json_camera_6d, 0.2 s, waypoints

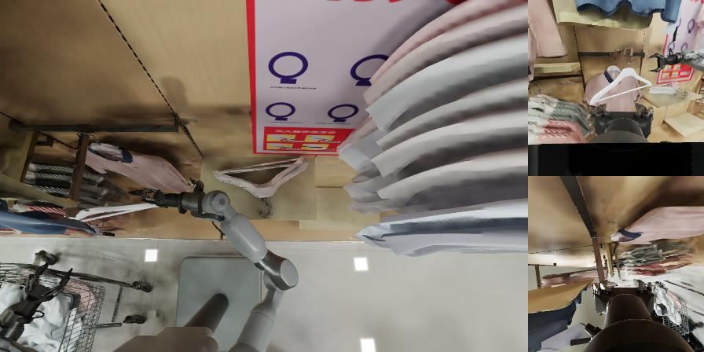R -462 75 925, -98 -8 16, 12 40 91, 80. L -758 333 946, 34 -79 51, 94 34 -10, 89. Camera 1250, 0 -26 -97
{"right": {"position": [-0.462, 0.075, 0.925], "rotation": [0.134, -0.913, 0.385, 0.116, 0.400, 0.909], "gripper": 0.080}, "left": {"position": [-0.758, 0.333, 0.946], "rotation": [0.094, -0.508, -0.856, 0.937, 0.337, -0.097], "gripper": 0.089}}

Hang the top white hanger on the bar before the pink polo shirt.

{"done": true}
